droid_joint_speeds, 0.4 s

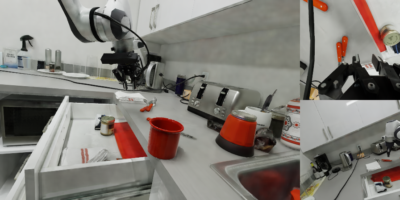R joints -22 27 17 -104 -20 151 -4, 735 -88 109, 36 -9 -93, -16 97 -15, 34. Camera 128 -400 222, 92 31 -23, 35 -92 16

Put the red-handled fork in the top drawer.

[-0.05, 0.59, 0.03, 0.91, 0.08, -0.37, -0.21, 0.61]
